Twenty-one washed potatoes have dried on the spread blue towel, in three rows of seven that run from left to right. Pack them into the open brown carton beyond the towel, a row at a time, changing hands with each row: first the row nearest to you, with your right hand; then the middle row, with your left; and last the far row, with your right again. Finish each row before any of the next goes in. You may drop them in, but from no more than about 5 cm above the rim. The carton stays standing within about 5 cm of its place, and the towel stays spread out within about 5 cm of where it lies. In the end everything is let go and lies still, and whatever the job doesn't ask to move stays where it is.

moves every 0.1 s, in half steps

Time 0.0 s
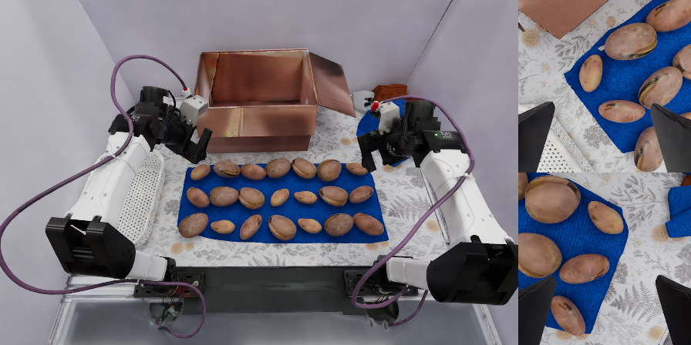C559 R583664365487580559592488537093 L449660371533578552580506441093

R499518474493492496488 L476488489501486498500
R499534449483482493488 L455476479502472497500
R499534449483482493491 L456476477502472497500
R497534436483478490500 L443466470506466497500
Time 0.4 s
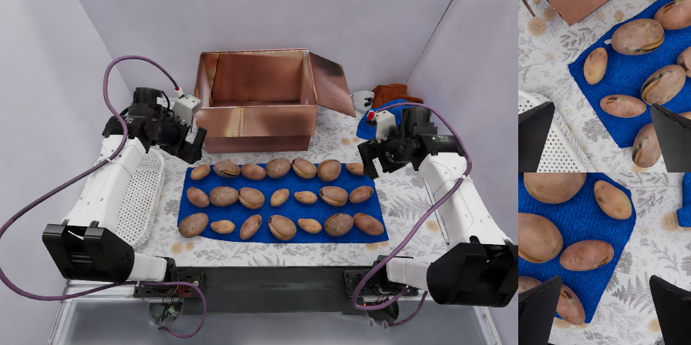C559 R584669360487584553590488541081 L445660370529579554585505447093

R496534431483474490500 L440462468506462497500
R496532435483476493500 L445470471504466498500
R497536429482472492500 L440468468504462498500
R498540427479470493500 L438470467505460496500
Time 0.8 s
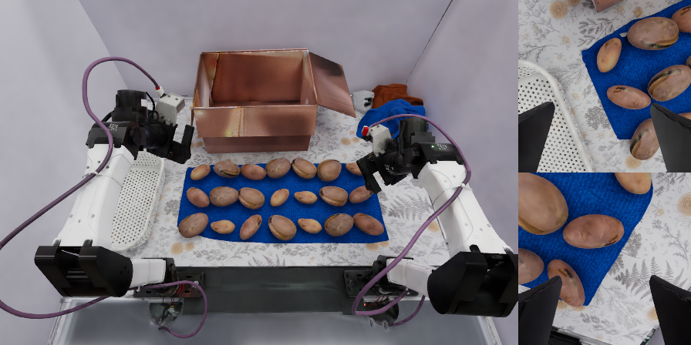C559 R584675350486589543584488552081 L436654366520577561593506463093

R494536434481474494500 L446474469505464496500
R494538430478470494500 L443470467505460496500
R493540427476468493500 L442470464505458496500
R495534437481472494500 L448476470502464497500
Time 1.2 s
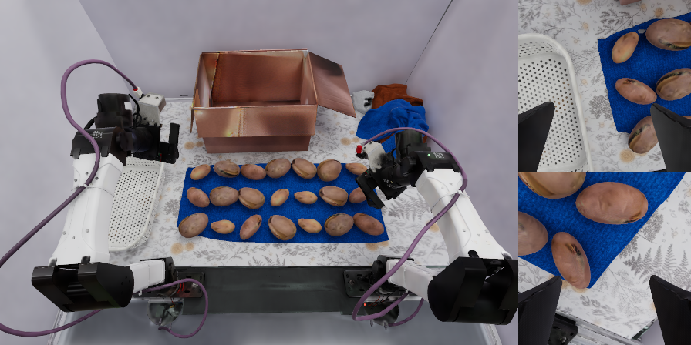C559 R584681341486594531577491563081 L428651362509575565598505480093

R493538432478470494500 L441470466506460497500
R496542431476466493500 L438464464509458496500
R497550429473462491500 L427456458511450497500
R499554430469460489500 L425454454513448498500
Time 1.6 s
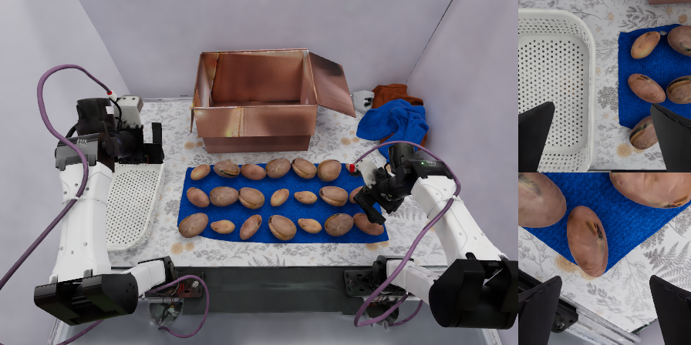C559 R584688332485597518567497574081 L418648356497574567600504501093

R499536453479470493500 L447462467510462499500
R501520470487480495500 L451462472510464499500
R502508485492490498500 L457462475510466499500
R503504488494492499500 L452462475513466498500
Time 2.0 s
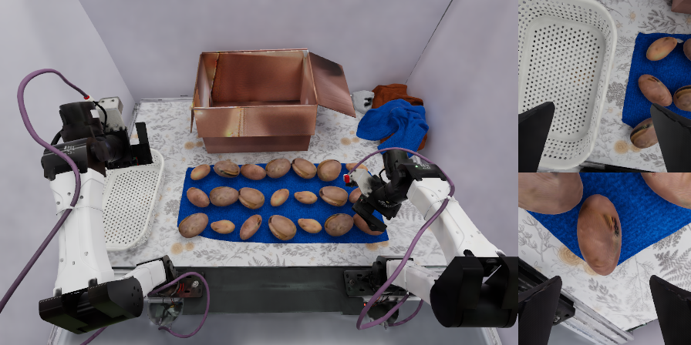C559 R584691329486598512560499580081 L412645352488573567599502516093

R500504488494494499500 L464464479512474500500
R501504487494496499500 L470464480512478500500
R500504488494498499500 L474466485511480502500
R499504490 L474468485511480502500
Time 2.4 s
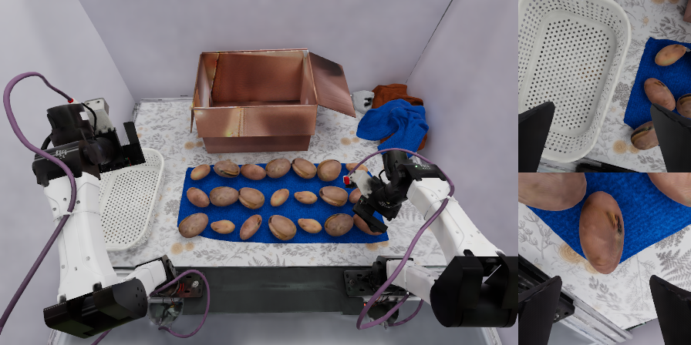C559 R584692328487599510558500581081 L407643349480572566596501528093

R499502495 L476468486511482502500
L477466487511482502500
L477466487511484502500
L476468489510484503500
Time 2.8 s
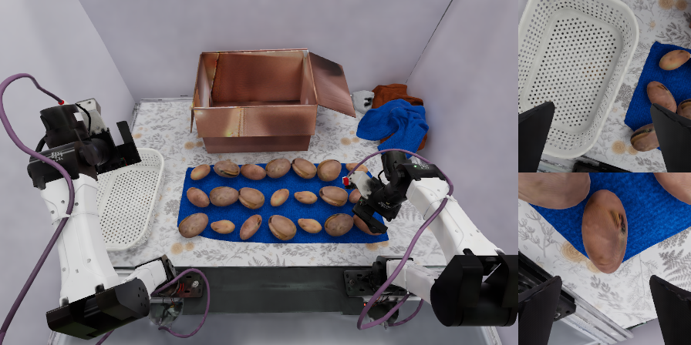C559 R584692327487599509558501581081 L405642348476571566594500534093

L479470488510486503500
L484472491510488503500
L490472494510492503500
L491474495510494503500
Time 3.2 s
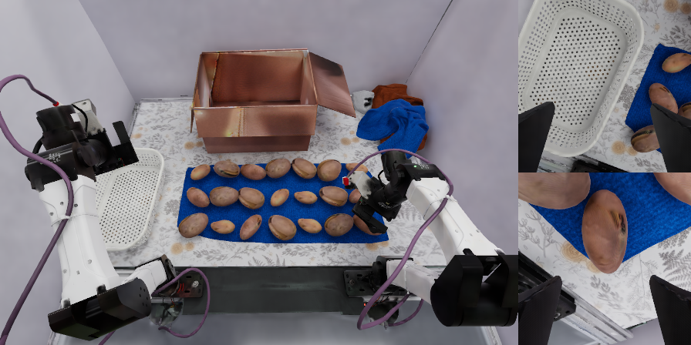C559 R584692327487599509558501581081 L404642347474571565593500537093

L490474497508494502500
L492476498508494502500
L494478499507496504500
L497488498
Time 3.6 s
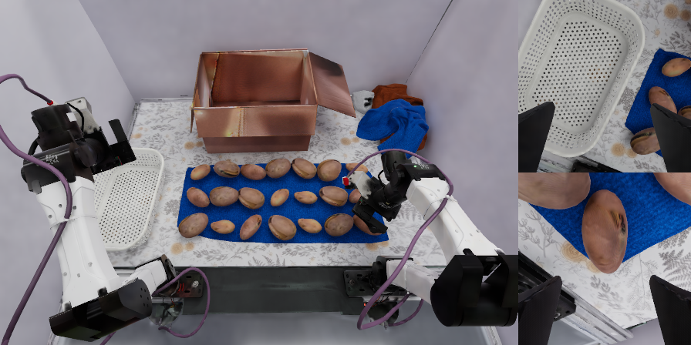C559 R584692327487599509558501581081 L403639346472569567592500539093

L497494501
L498496503
L498498503
hold
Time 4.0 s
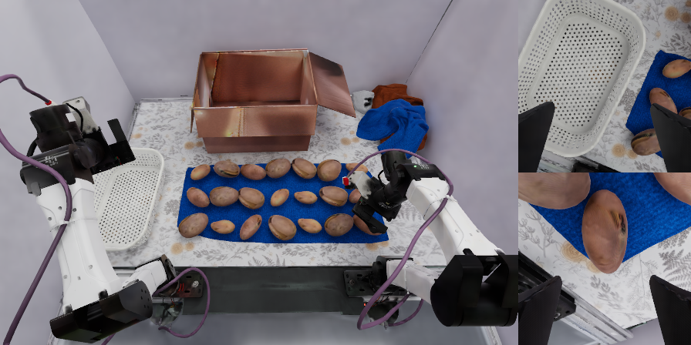C559 R584692327487599509558501581081 L403638346471568567592500539093

L500502504
L500502504
L500502504
L500502504
L500502504
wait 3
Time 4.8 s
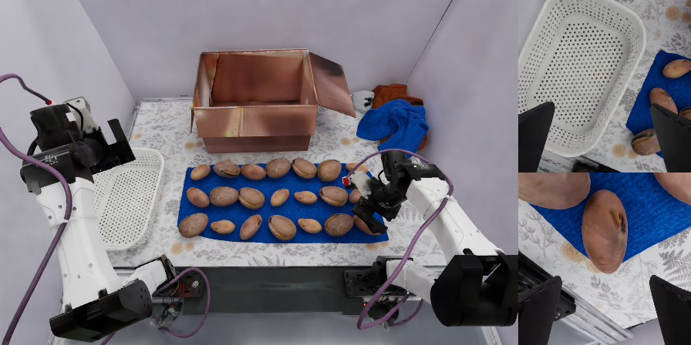C559 R584692327487599509558501581081 L402638346471568567592500540093

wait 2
R500524500
R498548499
R497568501
R495572509
R495562520507502500500
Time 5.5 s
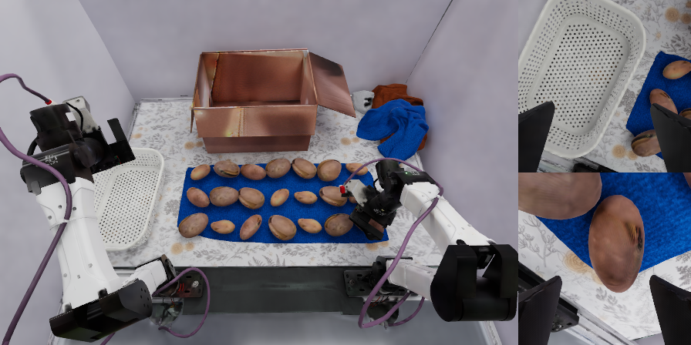C559 R583701324487599504557504582081 L402638347471568567592500540093

R495554525509502501500
R497544526511502502500
R497536521509502501500
R498522520509502501500
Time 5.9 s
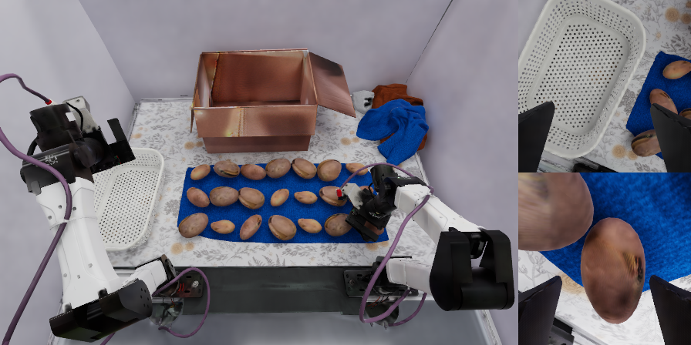C559 R583708326487599505557503582081 L402638347471568567592500540093

R498512515509502501500
R499506513506502501460
R500504507504502500460
R500504504504502500460
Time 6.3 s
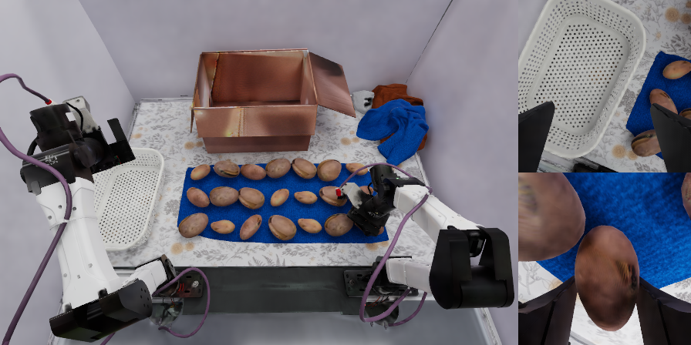C559 R583709327487599507557502582050 L402638347471568567592500540093

R498504503502502501460
R499504502502502501460
R499502502502502501460
R496482511505504503490
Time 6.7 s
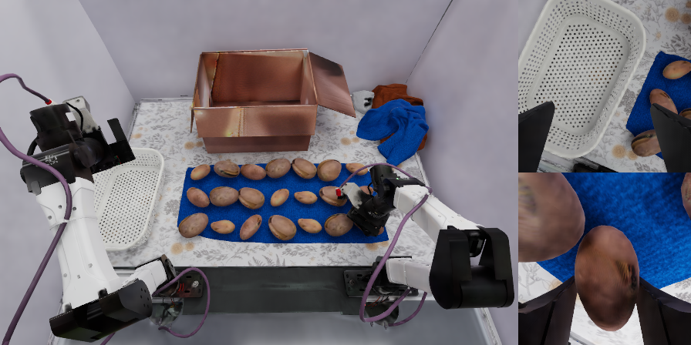C559 R583709327487599507558502582050 L402638347471568567592500540093

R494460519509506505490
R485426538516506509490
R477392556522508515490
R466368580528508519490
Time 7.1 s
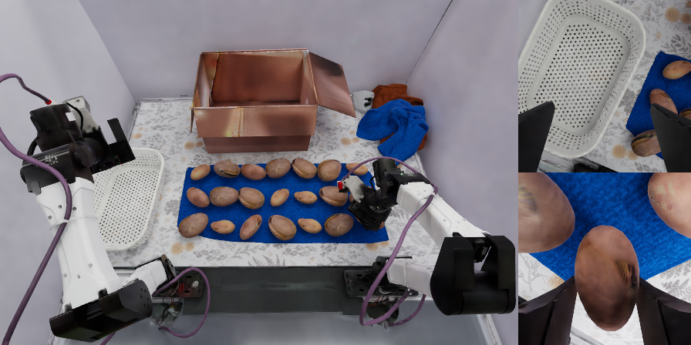C559 R582701332485598515560497580049 L402638347471568567592500540093

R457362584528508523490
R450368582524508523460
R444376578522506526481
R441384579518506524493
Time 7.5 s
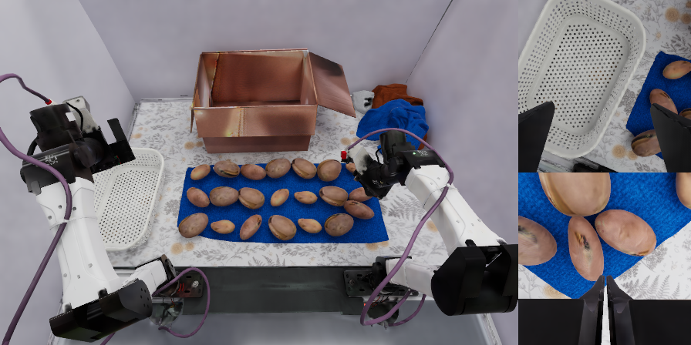C559 R576682347478593531564490576000 L402638347471568567592500540093

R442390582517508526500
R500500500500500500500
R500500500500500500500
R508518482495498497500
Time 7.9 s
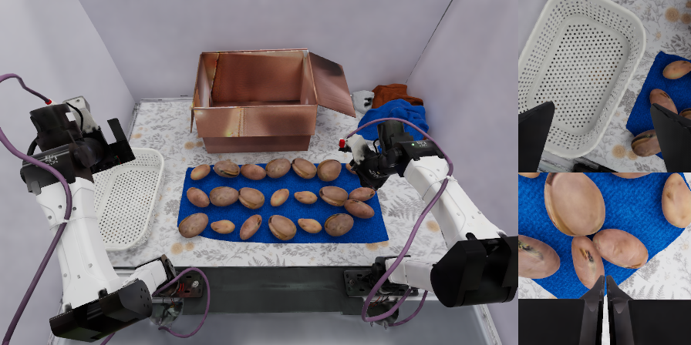C559 R573679350475591532566492575000 L402638347471568567592500540093

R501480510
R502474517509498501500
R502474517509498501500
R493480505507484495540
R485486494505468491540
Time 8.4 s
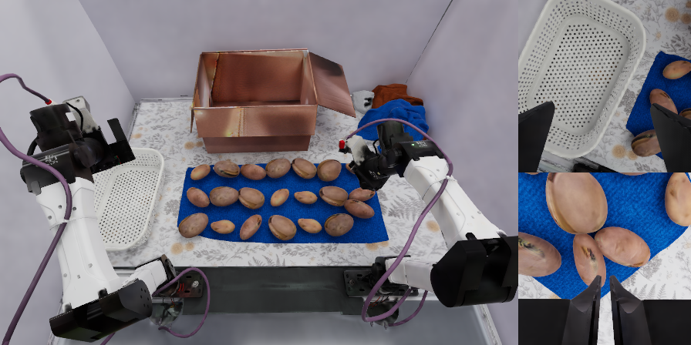C559 R573679350475592532566492575007 L402638347471568567592500540093

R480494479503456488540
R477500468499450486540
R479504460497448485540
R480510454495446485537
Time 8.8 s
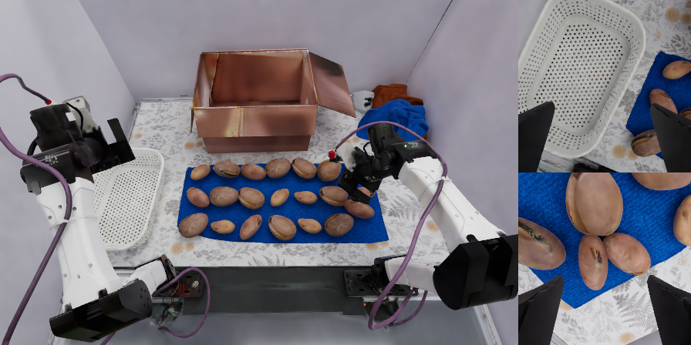C559 R568679347473593526546488588081 L402638347471568567592500540093

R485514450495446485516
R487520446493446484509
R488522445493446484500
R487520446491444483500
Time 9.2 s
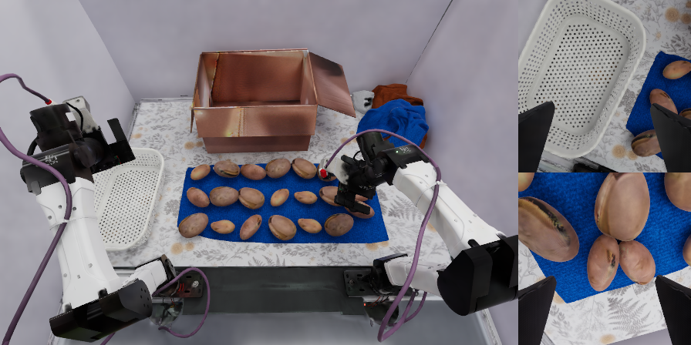C559 R564682341473595517521488597092 L402638347471568567592500540093

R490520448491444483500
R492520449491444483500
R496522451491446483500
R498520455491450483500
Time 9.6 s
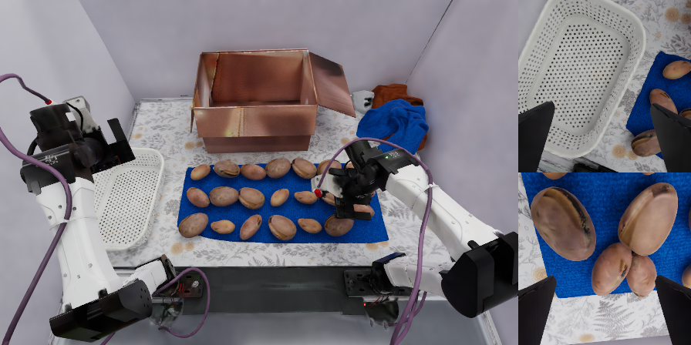C559 R561684336476597508495490599092 L402638347471568567592500540093

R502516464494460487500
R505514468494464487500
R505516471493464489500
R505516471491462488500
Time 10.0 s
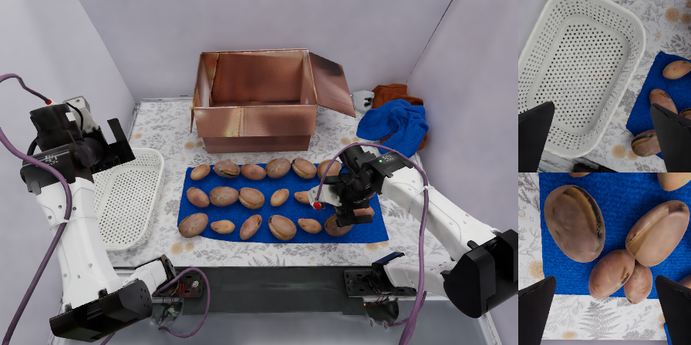C559 R560686334479598504478491597092 L402638347471568567592500540093

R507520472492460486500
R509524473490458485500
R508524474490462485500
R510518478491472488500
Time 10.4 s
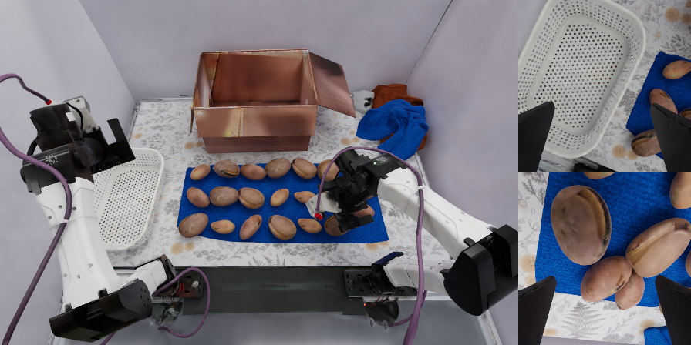C559 R559688332482598501462492592092 L402638347471568567592500540093

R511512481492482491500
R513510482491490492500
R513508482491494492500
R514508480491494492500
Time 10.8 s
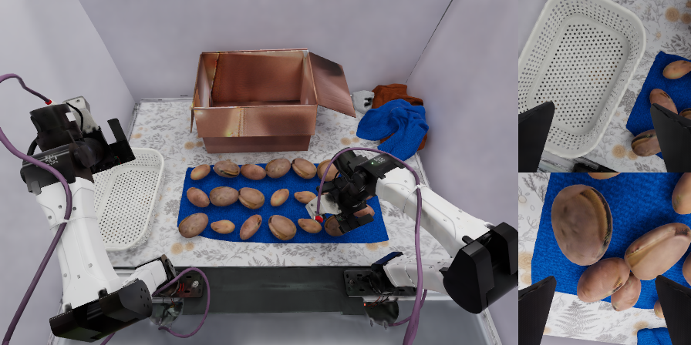C559 R559688332483599500458493590092 L402638347471568567592500540093

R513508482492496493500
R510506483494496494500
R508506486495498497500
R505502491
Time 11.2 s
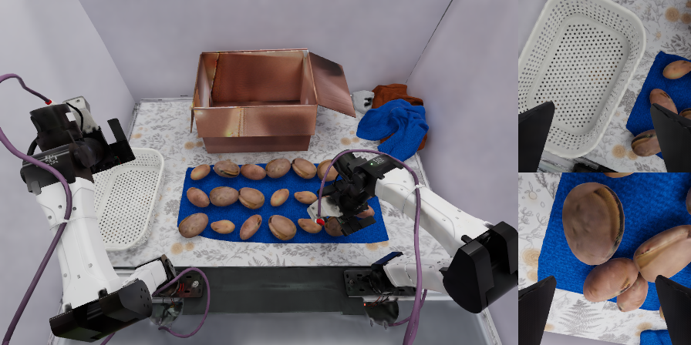C559 R560689330486599496456497590092 L402638347471568567592500540093

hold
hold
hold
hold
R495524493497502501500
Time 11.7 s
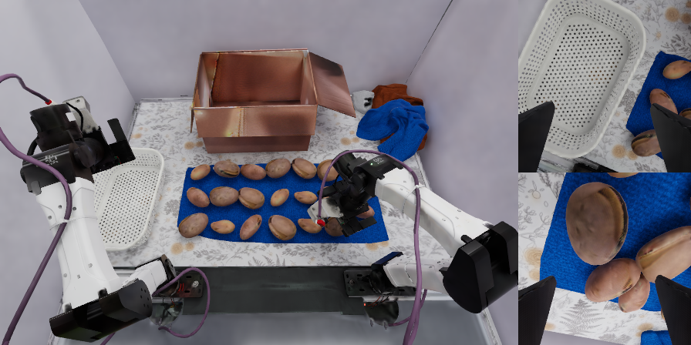C559 R560690330486599496456498590092 L402638347471568567592500540093

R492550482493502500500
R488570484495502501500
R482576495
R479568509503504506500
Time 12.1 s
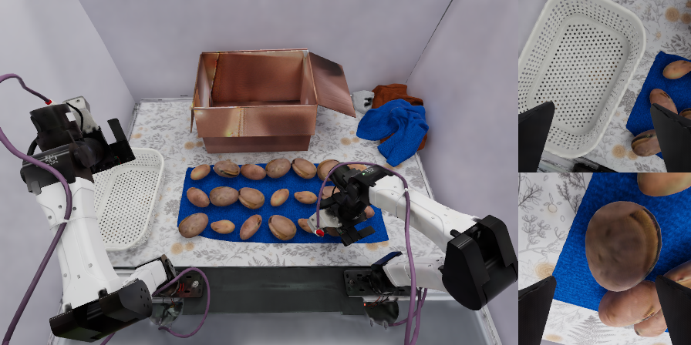C559 R562698325490599489455505589092 L402638347471568567592500540093

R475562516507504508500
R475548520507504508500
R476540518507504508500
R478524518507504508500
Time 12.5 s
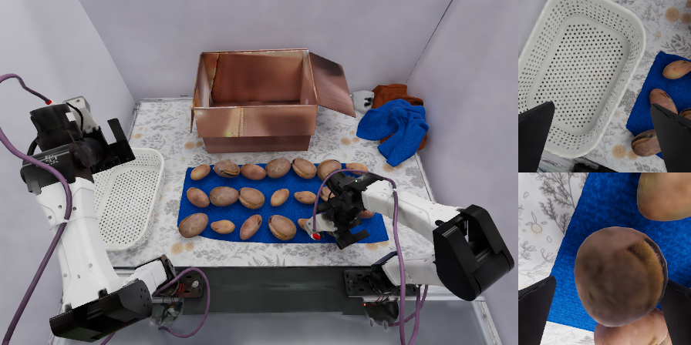C559 R560708325489599490455504589092 L402638347471568567592500540093

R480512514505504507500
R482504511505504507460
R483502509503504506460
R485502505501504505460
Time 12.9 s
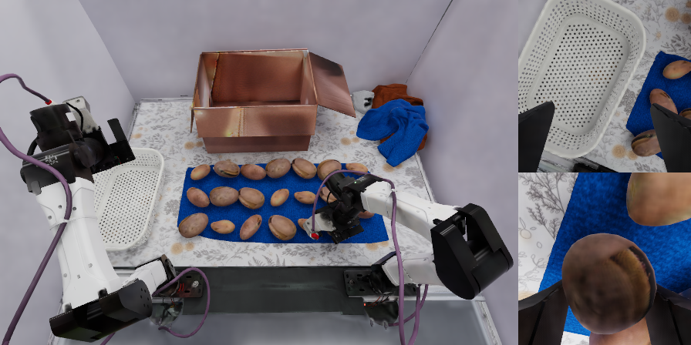C559 R560709327488599492456501590061 L402638347471568567592500540093

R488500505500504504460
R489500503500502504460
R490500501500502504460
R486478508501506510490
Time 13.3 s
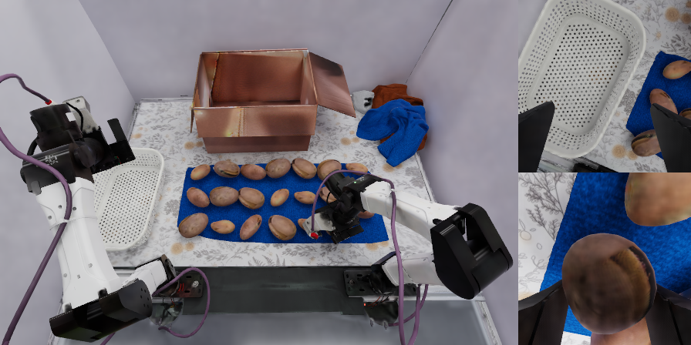C559 R560709327488599493457501590061 L402638347471568567592500540093

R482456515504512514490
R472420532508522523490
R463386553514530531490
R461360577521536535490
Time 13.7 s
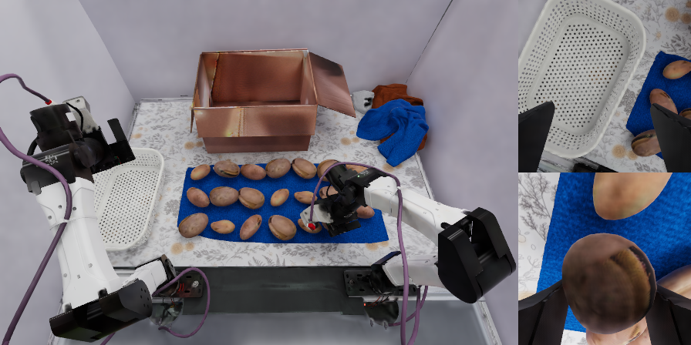C559 R555700331478597497465495593061 L402638347471568567592500540093

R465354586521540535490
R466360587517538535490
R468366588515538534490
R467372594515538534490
